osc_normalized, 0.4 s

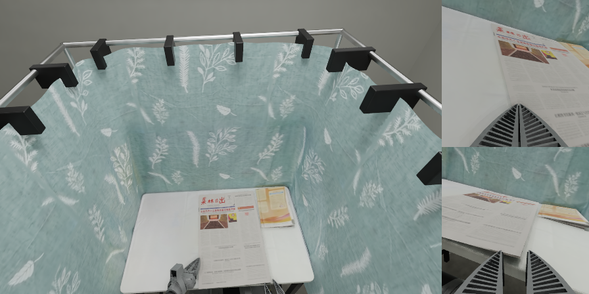R 243 -186 20, 93 19 -30, 26 -94 20, 35. L 379 167 17, 74 -43 -51, -27 -89 36, 0. Camera -44 45 1291, 70 -3 -71, -6 -100 -2

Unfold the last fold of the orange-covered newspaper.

[0.050, 0.039, 0.336, 0.230, -0.001, 0.093, 0.40, 0.000, 0.000, 0.000, 0.000, 0.000, 0.000, 1.00]
